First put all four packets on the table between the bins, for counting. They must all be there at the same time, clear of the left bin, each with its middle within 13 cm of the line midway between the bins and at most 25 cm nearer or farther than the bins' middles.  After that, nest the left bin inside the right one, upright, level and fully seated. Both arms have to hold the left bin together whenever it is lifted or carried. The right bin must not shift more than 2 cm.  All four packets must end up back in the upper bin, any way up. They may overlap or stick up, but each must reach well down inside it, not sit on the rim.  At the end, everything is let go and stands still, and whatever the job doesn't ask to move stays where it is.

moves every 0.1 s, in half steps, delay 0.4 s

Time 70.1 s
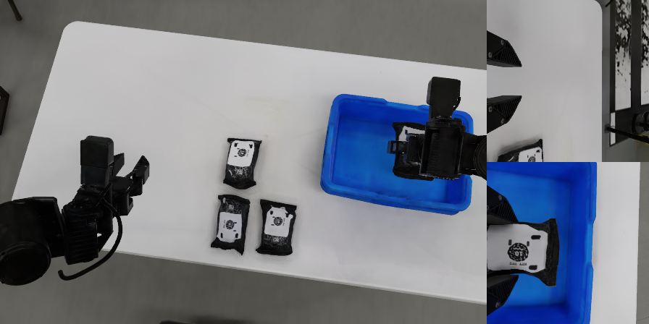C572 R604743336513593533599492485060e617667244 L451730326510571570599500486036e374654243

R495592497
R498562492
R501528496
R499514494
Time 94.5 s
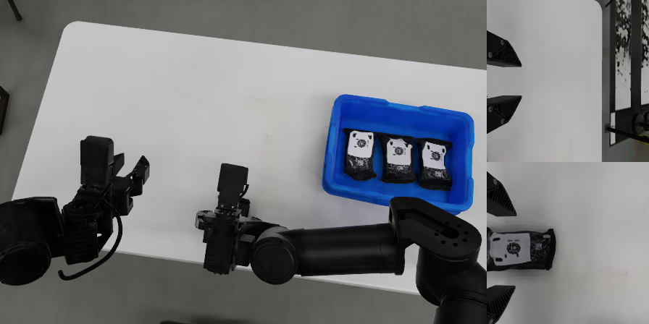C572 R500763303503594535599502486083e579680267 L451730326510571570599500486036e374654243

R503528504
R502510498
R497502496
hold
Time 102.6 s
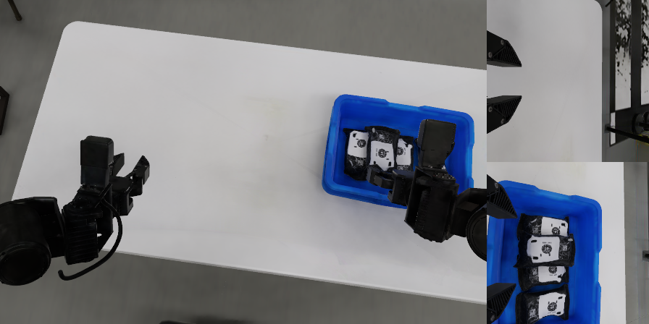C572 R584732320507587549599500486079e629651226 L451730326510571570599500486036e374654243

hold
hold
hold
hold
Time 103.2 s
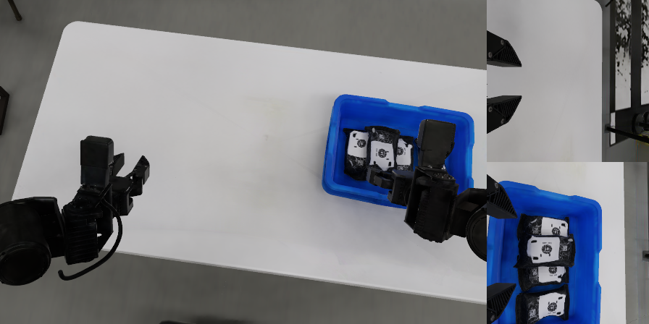C572 R584732320507587549599500486079e629651226 L451730326510571570599500486036e374654243

done
